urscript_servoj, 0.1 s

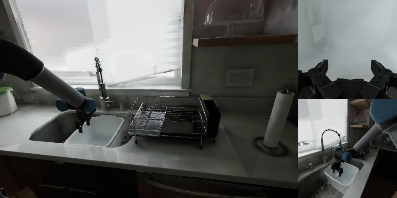R joints -164 -55 104 -139 -84 81, 528 322 217, -4 10 -99, -90 -43 -1, 85. Camera 92 -604 792, 73 56 -38, 59 -81 -5
servoj([-2.8549, -0.9573, 1.8160, -2.4177, -1.4668, 1.4088])
rq_move(0)

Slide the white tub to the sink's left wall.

servoj([-2.8499, -0.9068, 1.8134, -2.4644, -1.4669, 1.4146])
